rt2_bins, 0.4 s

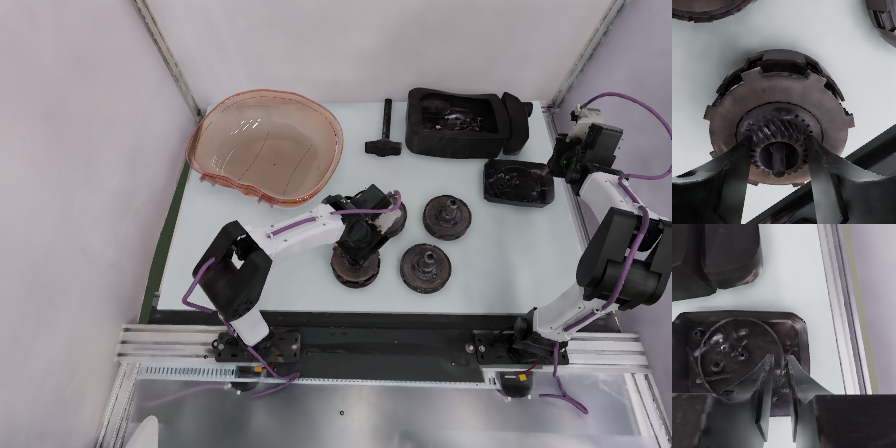R 442 -435 131, 80 -12 -59, -16 -99 0, 12. L 216 68 71, 19 -21 -96, -73 -68 1, 44. Camera -156 64 950, 46 6 -88, 2 -100 -6

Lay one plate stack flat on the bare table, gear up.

0 129 128 129 128 127 128 221 128 128 147 129 129 128 255
